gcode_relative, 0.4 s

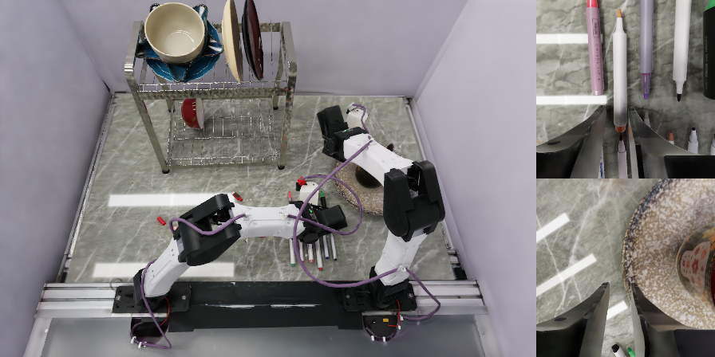R 430 -232 94, 60 -36 -71, -51 -86 1, 25. L 213 -99 20, 64 2 -77, -1 -100 -3, 25. Camera -172 20 956, 50 -3 -87, -1 -100 2

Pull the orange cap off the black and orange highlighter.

T1 G91 G1 X0.0 Y0.0 Z0.0 A0.0 B0.0 C0.0 S24.2
T2 G91 G1 X0.0 Y0.3 Z13.1 A-0.1 B-0.1 C0.2 S24.8
